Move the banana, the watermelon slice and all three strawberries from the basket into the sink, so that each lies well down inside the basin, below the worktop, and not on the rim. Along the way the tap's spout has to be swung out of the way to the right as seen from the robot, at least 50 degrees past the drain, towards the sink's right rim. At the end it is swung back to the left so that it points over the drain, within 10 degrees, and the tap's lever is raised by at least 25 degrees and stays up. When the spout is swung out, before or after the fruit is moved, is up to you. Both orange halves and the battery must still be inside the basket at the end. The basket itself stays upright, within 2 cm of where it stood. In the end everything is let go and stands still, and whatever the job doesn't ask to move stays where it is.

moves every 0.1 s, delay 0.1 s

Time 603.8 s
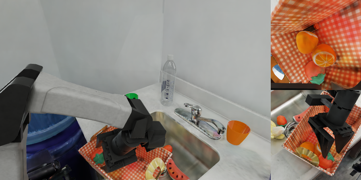C529 R465613335459583539533553422062

R499510512502502498500
R499509512502502498500
R499506510
R499504510
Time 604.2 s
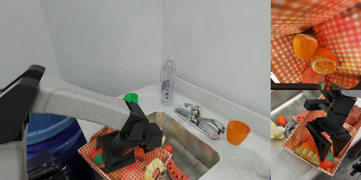C529 R464617337460583539533552421062

R499504510
R498505511
R497505511
R498502510502501499494
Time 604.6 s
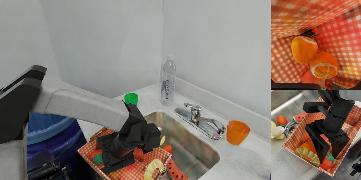C529 R463619338460583539533552421062

R499500508502501500494
R501498507502501499488
R501498506502501499488
R501499506502501499488
